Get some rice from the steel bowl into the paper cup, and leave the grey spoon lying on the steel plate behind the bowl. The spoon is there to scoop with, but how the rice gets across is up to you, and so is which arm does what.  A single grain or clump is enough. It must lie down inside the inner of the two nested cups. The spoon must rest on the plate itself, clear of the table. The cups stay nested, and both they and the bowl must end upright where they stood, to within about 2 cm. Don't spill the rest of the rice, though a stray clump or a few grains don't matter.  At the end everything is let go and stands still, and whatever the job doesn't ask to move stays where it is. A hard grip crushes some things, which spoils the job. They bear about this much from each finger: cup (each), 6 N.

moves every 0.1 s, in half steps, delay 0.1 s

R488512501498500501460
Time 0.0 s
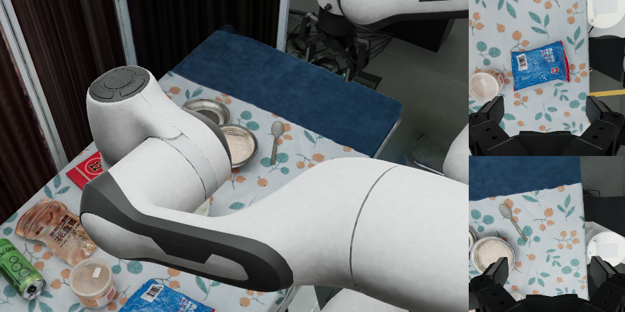C551 R545689460499600500576501435083e633603385 L468691361502600498575497434085e557605286

R474524503497500502460
R447550506492500506460
R431566509491500507460
R415580511489500509464
R410582512487500510474
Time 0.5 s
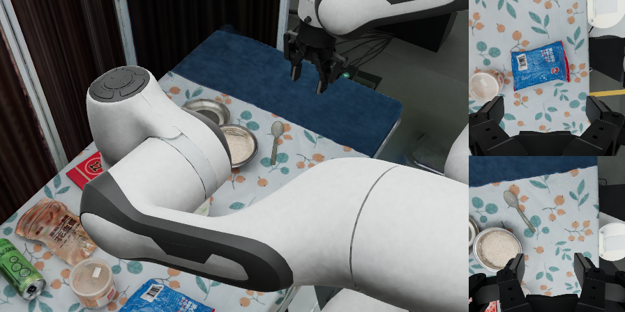C551 R532703461494600494576500435042e623599395 L468691361502600498575497434085e557605286

R407584512486500511484
R409582513487500510493
R407582512489500511500
R406582510489500511500
R415576511487498510500
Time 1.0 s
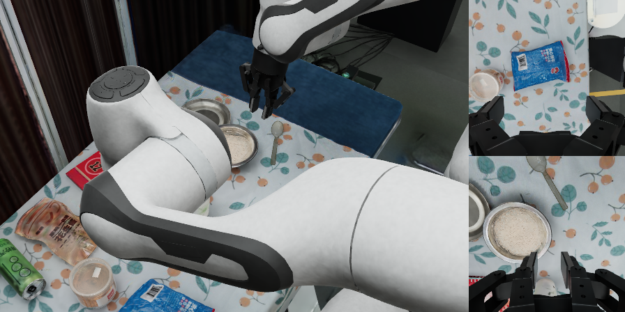C551 R508725463485597483576500435026e597598414 L468691361502600498575497434085e557605286

R422570511489498509500
R443546509491500507500
R461532505495500507500
R484510502
R493502501
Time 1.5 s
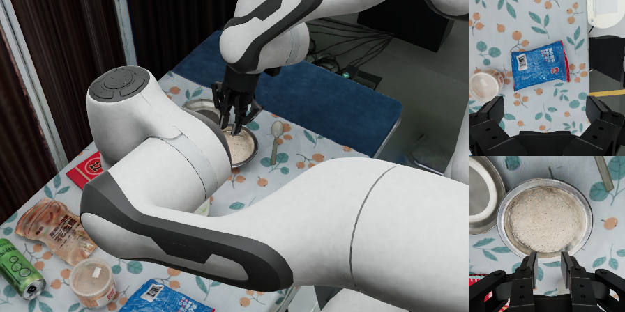C551 R495737465480595476576500436026e581604425 L468691361502600498575497434085e557605286

hold
hold
R501516502489500509500
R501532504476500519500
R504558512463500531500
R498570514458500538500
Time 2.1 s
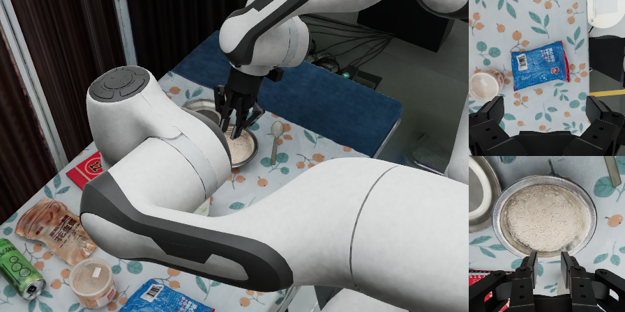C551 R496745465466584459576499435026e577608431 L468691361502600498575497434085e557605286

R495560507473500524500
R494546505493500508500
R488522494
R496520495
R508526504
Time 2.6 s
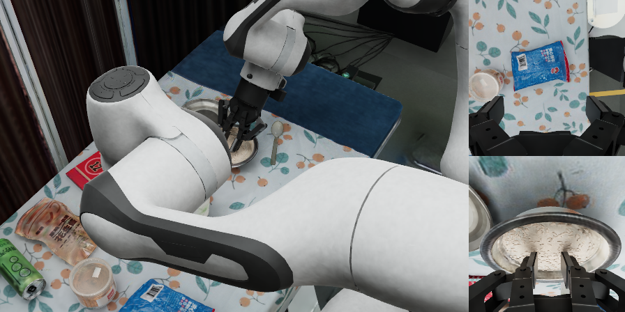C551 R495754466460578453576500435026e573614440 L468691361502600498575497434085e557605286

R511530504
R510528503
R510524503
R510522503502498496486
R510522503502498496486
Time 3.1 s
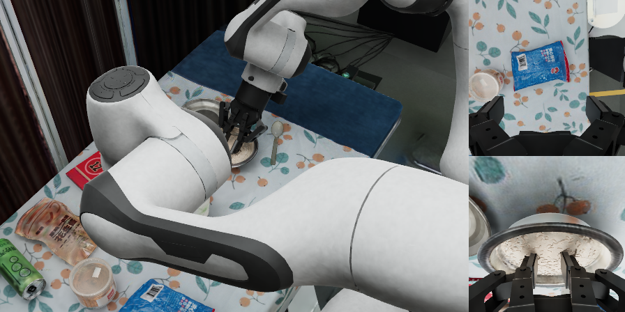C551 R495755466459577452576500435018e572615441 L468691361502600498575497434085e557605286

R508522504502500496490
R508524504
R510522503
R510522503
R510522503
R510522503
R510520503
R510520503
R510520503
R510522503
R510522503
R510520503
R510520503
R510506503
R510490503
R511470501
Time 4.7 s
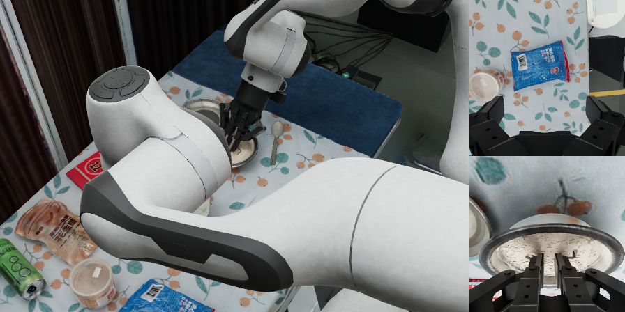C551 R495754466459578452576500435012e573614439 L468691361502600498575497434085e557605286

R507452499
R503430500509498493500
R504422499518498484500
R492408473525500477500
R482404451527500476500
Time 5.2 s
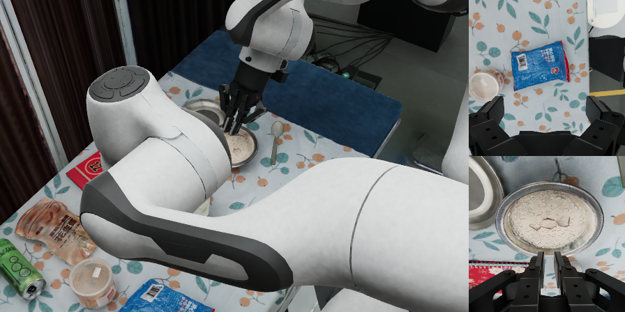C551 R494733464469588464577501436012e581606427 L468691361502600498575497434085e557605286

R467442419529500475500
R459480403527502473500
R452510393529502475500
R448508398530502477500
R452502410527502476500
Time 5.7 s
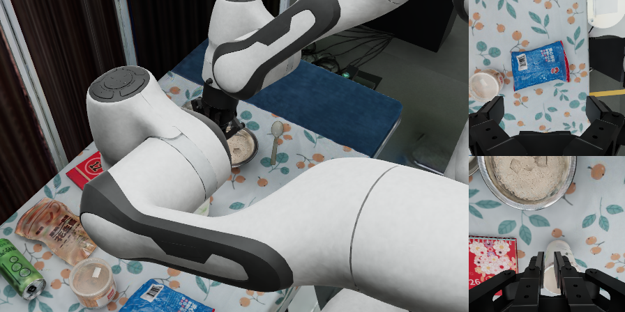C551 R483728436490599488576500436012e583602415 L468691361502600498575497434085e557605286

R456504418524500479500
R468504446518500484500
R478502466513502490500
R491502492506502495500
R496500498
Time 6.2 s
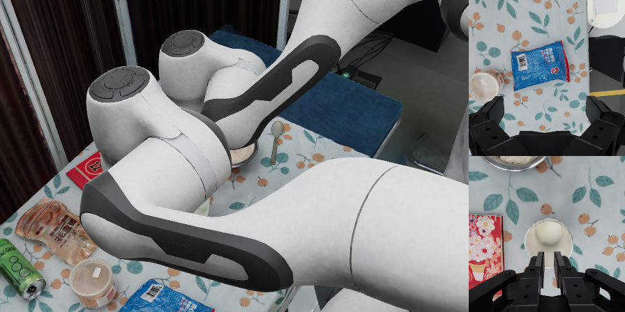C551 R476728424500600500576500435012e577603412 L468691361502600498575497434085e557605286

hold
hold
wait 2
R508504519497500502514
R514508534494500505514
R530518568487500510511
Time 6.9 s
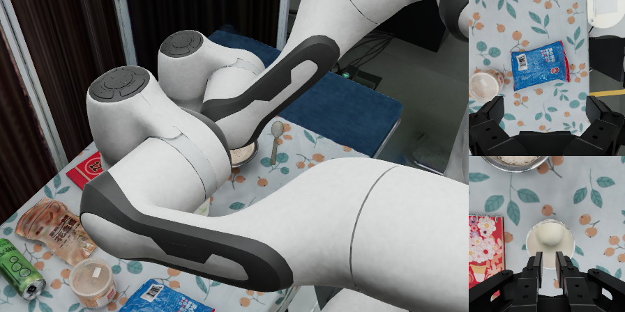C551 R478729428499600498576500435025e578603414 L468691361502600498575497434085e557605286

R541522585484498512500
R549526604482500516500
R548526607481500518500
R544524598481498518500
R539524592482498516500
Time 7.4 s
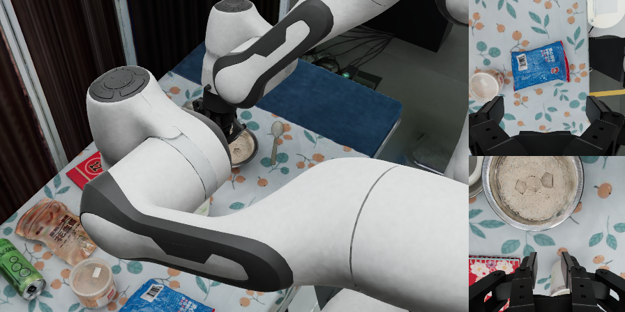C551 R490735455486597483576500435026e581603420 L468691361502600498575497434085e557605286

R525518564487500510500
R515510542491500507500
R500502513
hold
R499502496
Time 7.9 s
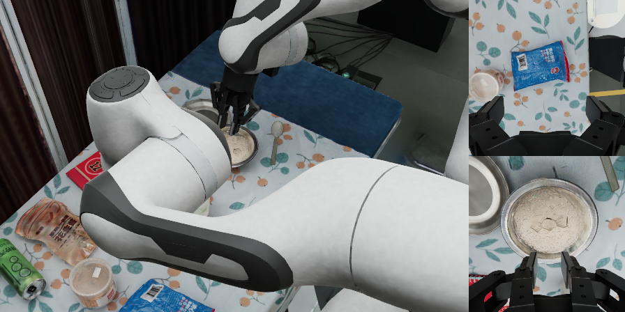C551 R495738465480595476576500435026e581605426 L468691361502600498575497434085e557605286

hold
hold
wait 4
R501514502491494507500
R501526504480486516500
R503546510463478527500
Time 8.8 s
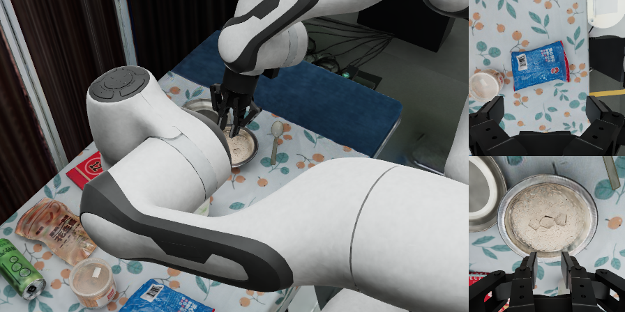C551 R495740465476592469579500439026e579607430 L468691361502600498575497434085e557605286

R501554512453474531500
R497552510469484522500
R496546508491494507500
R490524490
R494516492
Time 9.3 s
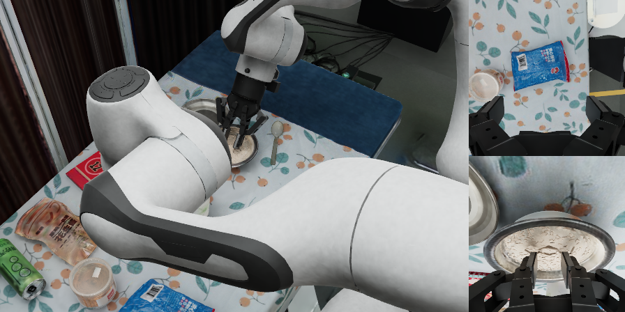C551 R495753466469579447586500450026e574616444 L468691361502600498575497434085e557605286

R504520505
R504522505
R500514503
R500514503
R500512503502500499485
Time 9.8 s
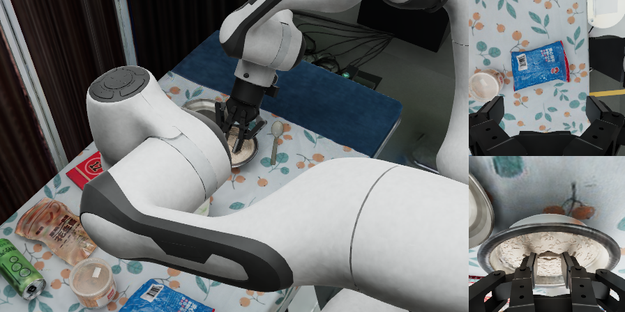C551 R496755466469578446586500449025e573617445 L468691361502600498575497434085e557605286

R500512503502500499485
R500514503502500499489
R503514500
R504512499
R504512499
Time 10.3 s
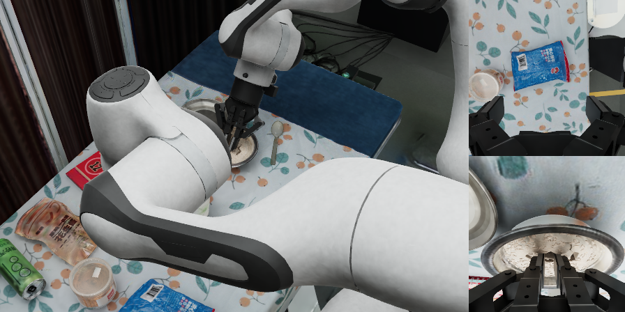C551 R495755467468579447586500449011e573616444 L468691361502600498575497434085e557605286

R504512499
R504512499
R504512499
R504512499
R504512499
R504510499
R504510499
R504510499
R504512499
R504500499
R504490499
R506478498
R504468499
R503460500509498495500
R504458502517498489500
R503460498522500486500
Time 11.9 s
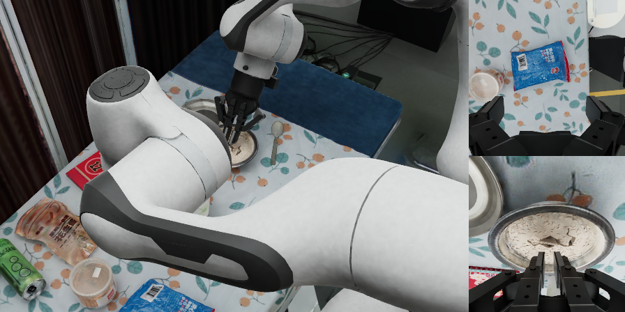C551 R495747467471583452586500449011e576613440 L468691361502600498575497434085e557605286

R505464496520500487500
R507484502511500491500
R507498502
R504504505
hold
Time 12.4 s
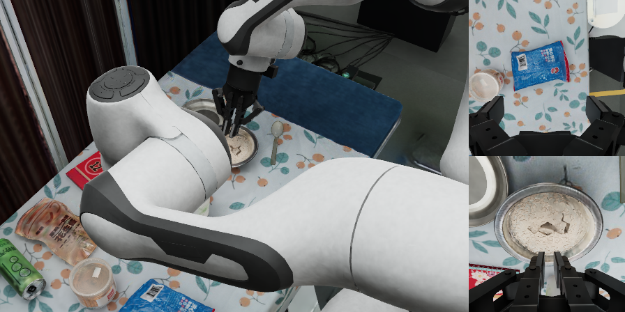C551 R496743467476588459586500449011e578609434 L468691361502600498575497434085e557605286

hold
hold
hold
hold
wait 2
R499510498492524506513
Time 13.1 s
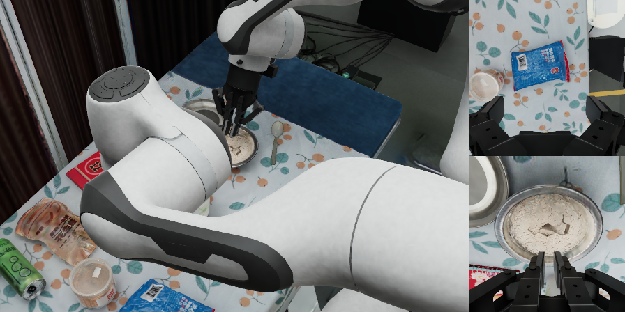C551 R496742467476588459586500449011e578609434 L468691361502600498575497434085e557605286

R498520497486548511513
R500532497486560518510
R495532494486562518500
R492534493493536513500
R498540497499510506500
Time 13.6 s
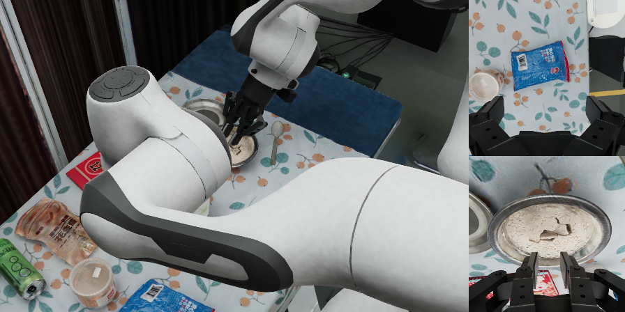C551 R496749466449579466555500416025e578609436 L468691361502600498575497434085e557605286

R495532504
R498524504
R501518502
R503522500
R504518502
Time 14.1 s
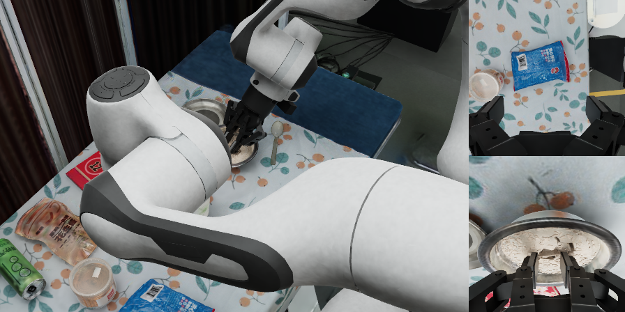C551 R494755466448578466554499416025e575612439 L468691361502600498575497434085e557605286

R507516502
R508512504
R508512504
R508512504
R508512504
R508512504
R508512504
R508512504
R508512504
R508512504
R508512504
R508512504
R509514505
R512516506
R512520506
R513522507
R513520507
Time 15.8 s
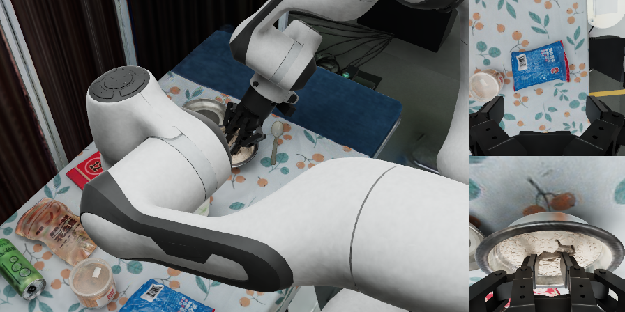C551 R495755466447578465554499416025e575613440 L468691361502600498575497434085e557605286

R513520507
R513520507
R513520507
R513520507
R513520507
R513520507
R513520507
R513520507
R513520507
R513520507
R513520507
R513520507
R513520507503500498488
R513518507503500498488
R513520507503502498491
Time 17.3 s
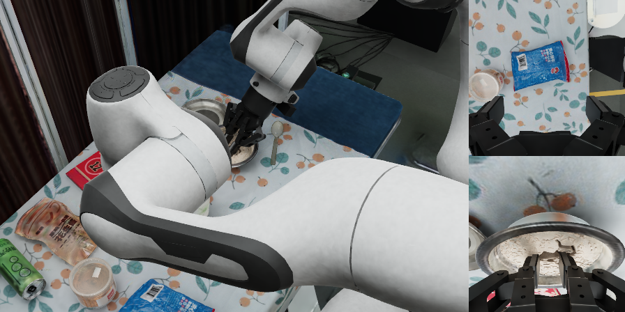C551 R494755466447578465554500416013e575613440 L468691361502600498575497434085e557605286

R514520504
R515518503
R514518502
R514518502
R514518502
R514518502
R514518502
R514518502
R514518502
R514518502
R514518502
R514518502
R511514501
R507508502
R503504500
R500498500
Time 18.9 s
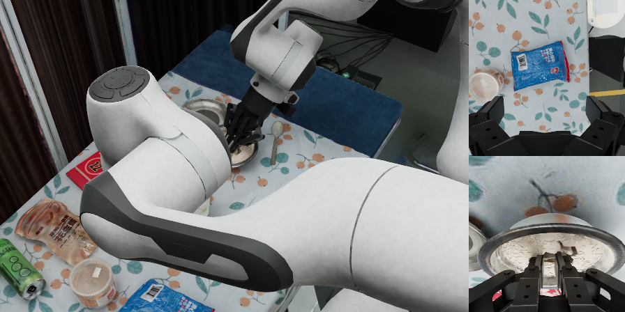C551 R494755466447578466554500416013e575613440 L468691361502600498575497434085e557605286

R500492500
R502486499
R502480499
R503480498
R503482498
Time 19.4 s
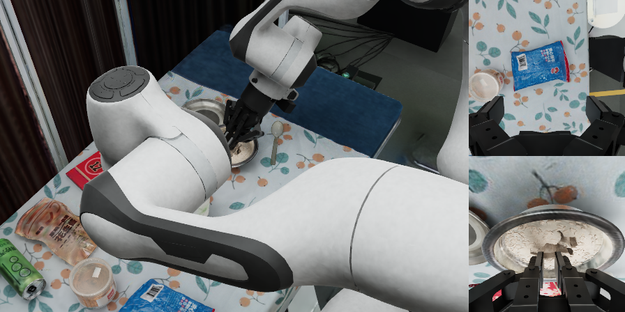C551 R494751466448579467554500416013e576611438 L468691361502600498575497434085e557605286

R504486499
R503492500
hold
hold
hold
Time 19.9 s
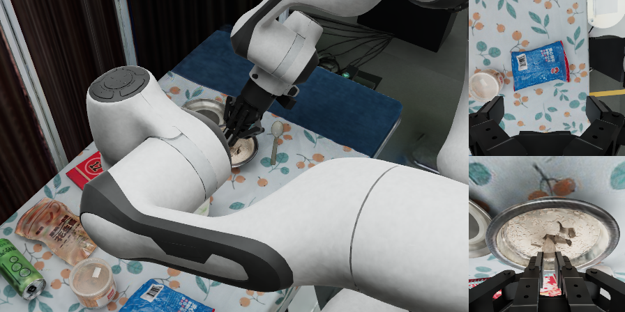C551 R494750466448579467554500416013e579608434 L468691361502600498575497434085e557605286

R502484499500498497500
R502468499
R500432497509494488500
R502412493515488478500
R490408465521486471500
R481422441521486471500
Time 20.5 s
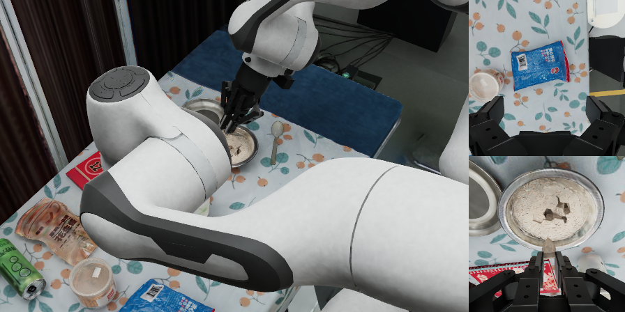C551 R493732464461588471561501420013e583604426 L468691361502600498575497434085e557605286

R474466419521486471500
R465490410522486473500
R461504406523486474500
R460504410524488476500
R460502417523488477500
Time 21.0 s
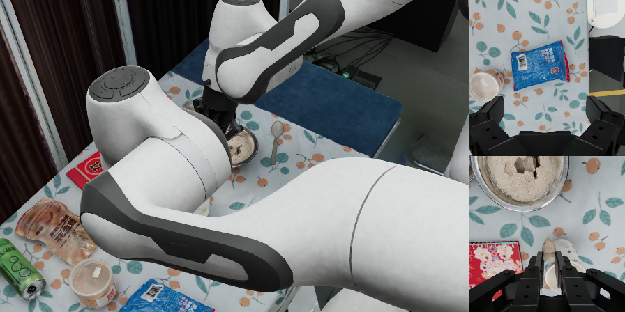C551 R483728437490599489572500431013e584601415 L468691361502600498575497434085e557605286

R461504421522488480500
R470502442517492486500
R480500462513496490500
R494500489503498495500
R496500498
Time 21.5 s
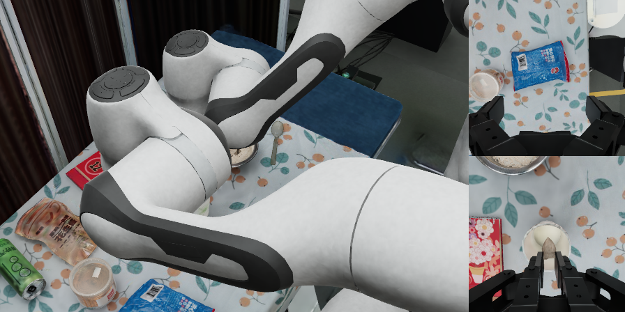C551 R478728425500600500576500435013e579603413 L468691361502600498575497434085e557605286

hold
hold
hold
hold
hold
hold
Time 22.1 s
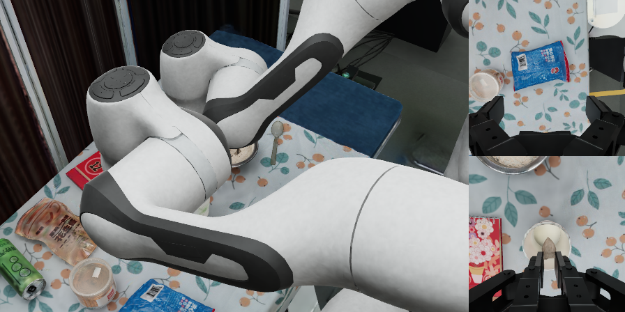C551 R478728425500600499576499435013e577604414 L468691361502600498575497434085e557605286

hold
R497518500
R494534499
R496552501
R497554502
R500546503
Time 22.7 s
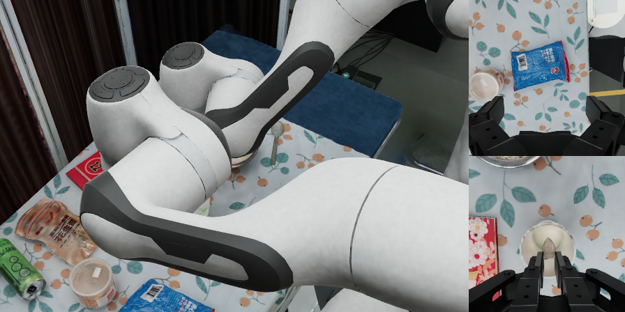C551 R477739425500600499576499435013e573606416 L468691361502600498575497434085e557605286

R501540502
R501522502
R500506503
R498496501503500500509
R501498502503500500509
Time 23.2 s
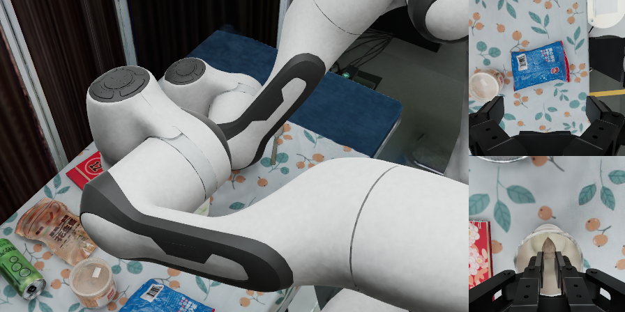C551 R477743425500600499576499435015e569608417 L468691361502600498575497434085e557605286

R501500502502500499507
hold
hold
hold
hold
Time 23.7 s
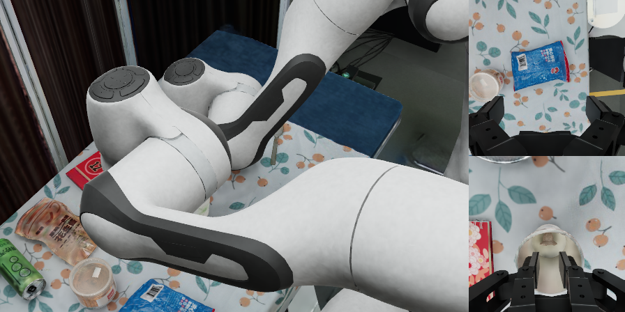C551 R477743425500600499576499436022e570608417 L468691361502600498575497434085e557605286

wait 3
R500482500
R500466500
R512442509500494500500
R522432518498486501500
R554462552498480501500
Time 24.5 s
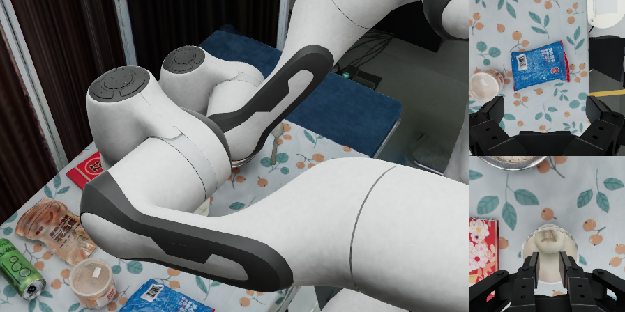C551 R479732427500600501580500439022e576605415 L468691361502600498575497434085e557605286

R578496576497476500500
R589528588497476500514
R580528585500476503514
R577528579500474503511
R580530579498474501500
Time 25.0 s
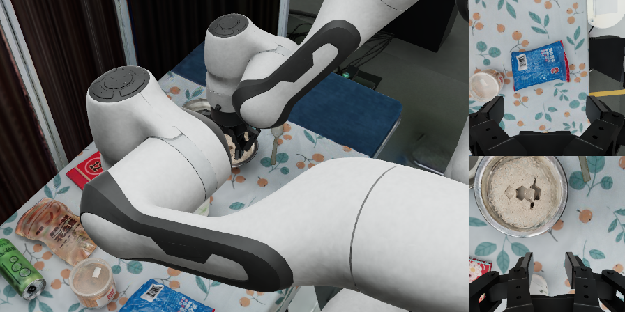C551 R503737452501600500592499462036e586601417 L468691361502600498575497434085e557605286

R580532582498474501500
R577530582500474500500
R571528574501478502500
R564528569500480503500
R545522548498484501500
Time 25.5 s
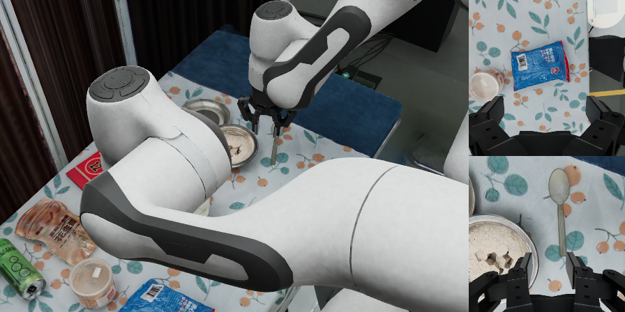C551 R522744472500600500598500482036e589601421 L468691361502600498575497434085e557605286

R529516531498490501500
R506504511
hold
hold
hold
